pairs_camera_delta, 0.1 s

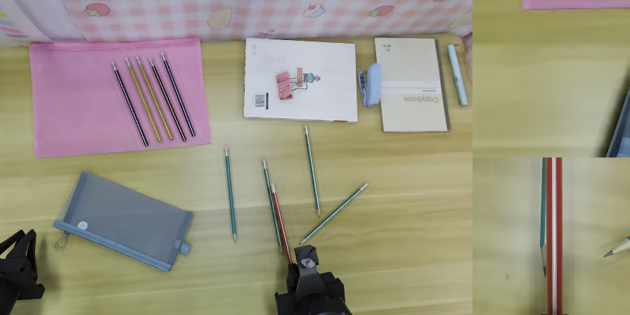R 100 198 552, -14 -28 95, 98 -19 8, 6. L -346 132 520, -8 -63 77, 100 -3 7, 14. Camera 624, 6 -18 -98

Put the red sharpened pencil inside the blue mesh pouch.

R: position x=-47 y=+22 z=-30 rotation rx=+3.3 ry=+0.4 rz=-5.9 grip=-5 | L: position x=+0 y=+0 z=+0 grip=-1
